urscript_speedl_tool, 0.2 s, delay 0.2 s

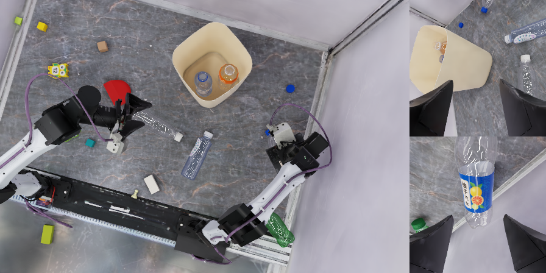R 288 1279 -5, -1 99 15, 88 -6 47, 73. L -174 1071 127, 90 41 -14, -38 61 -69, 67. Camera 1382, 0 100 6, 100 0 0

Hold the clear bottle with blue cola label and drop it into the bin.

speedl(in_tool([-0.023, -0.006, 0.126, -0.04, 0.00, -0.03]), a=5) # right
rq_move(39) # right
speedl(in_tool([-0.001, 0.001, 0.000, 0.00, 0.00, 0.00]), a=5) # left
rq_move(60) # left
